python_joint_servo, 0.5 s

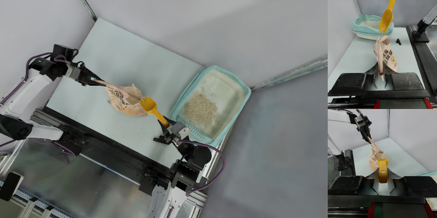R joints -3 73 67 -9 -67 -11, 329 -166 347, 42 90 -11, 90 -42 -6, 21. L joints 3 100 83 -51 80 70, 366 171 253, 13 -98 -15, -99 -13 -5, 11. Camera 313 -176 907, 11 4 -99, 44 -90 1
right.servo_j([-0.047, 1.274, 1.163, -0.159, -1.168, -0.186])
right.gripper.move(0.021)
left.servo_j([0.060, 1.744, 1.452, -0.889, 1.400, 1.222])
left.gripper.move(0.011)

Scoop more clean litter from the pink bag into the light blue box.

right.servo_j([-0.111, 1.214, 0.996, 0.121, -1.177, -0.056])
right.gripper.move(0.000)
left.servo_j([0.058, 1.738, 1.444, -0.876, 1.411, 1.231])
left.gripper.move(0.000)
